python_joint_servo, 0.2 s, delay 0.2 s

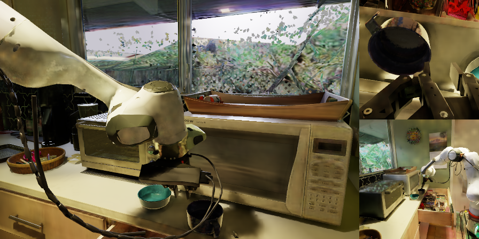R joints -26 14 -6 -114 28 143 -67, 585 -325 100, 36 5 -93, -24 97 -4, 33. Camera 52 -625 438, 85 49 -19, 50 -87 -1
arm.servo_j([-0.459, 0.243, -0.107, -1.990, 0.489, 2.504, -1.176])
arm.gripper.move(0.033)

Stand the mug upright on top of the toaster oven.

arm.servo_j([-0.460, 0.292, -0.109, -1.959, 0.466, 2.515, -1.198])
arm.gripper.move(0.032)
